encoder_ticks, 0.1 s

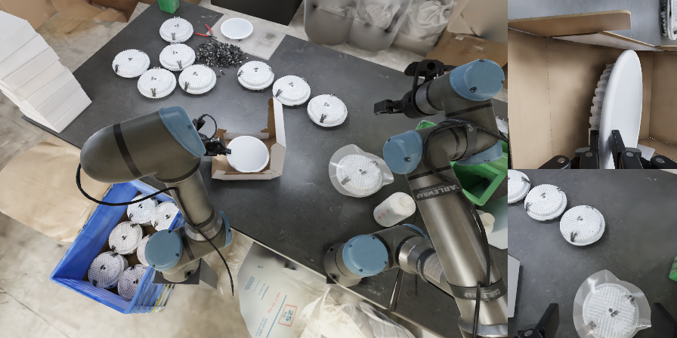R joints -73 -54 -111 -77 82 16, 378 -368 421, 49 -1 -87, -1 -100 1, 88. L joints -64 -104 -129 -66 44 36, 444 155 55, 3 -81 -59, 3 -59 81, 16. Camera -149 45 1041, 46 -1 -89, 2 -100 2
1220,1429,780,1169,2983,2224,88,1315,860,575,1302,2544,2462,16

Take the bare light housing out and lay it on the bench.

1220,1429,780,1169,2983,2224,88,1336,861,611,1128,2474,2583,0
